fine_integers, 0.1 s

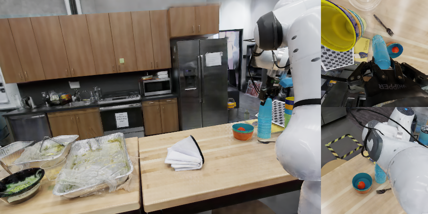R 555 -393 210, 26 3 -97, -12 99 0, 54. Camera -206 426 506, 94 -23 -26, -26 -96 -10
55520,-39299,21046,-1747,28720,259,5436

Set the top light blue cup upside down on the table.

55637,-39364,23364,-1750,28732,265,1403
